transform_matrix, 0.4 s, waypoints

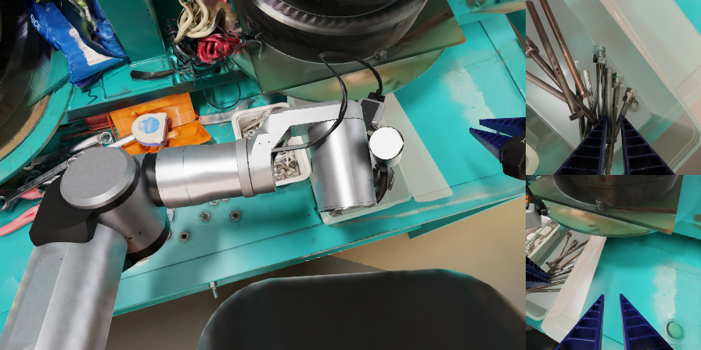R 371 -340 163, 63 44 -64, 57 -82 0, 21. L 338 -173 48, 21 -34 -92, -45 -87 22, 19. Camera 143 15 752, 28 -2 -96, -8 -100 0
right matrix: 0.527 0.574 0.627 0.371 0.368 -0.819 0.441 -0.340 0.766 -0.002 -0.642 0.163; gripper: 0.021
left matrix: 0.870 -0.448 0.206 0.338 -0.366 -0.867 -0.339 -0.173 0.331 0.219 -0.918 0.048; gripper: 0.019

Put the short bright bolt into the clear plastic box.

right matrix: 0.526 0.575 0.627 0.371 0.368 -0.818 0.441 -0.340 0.767 -0.002 -0.642 0.163
left matrix: 0.868 -0.451 0.209 0.335 -0.367 -0.865 -0.342 -0.172 0.335 0.219 -0.916 0.076; gripper: 0.020
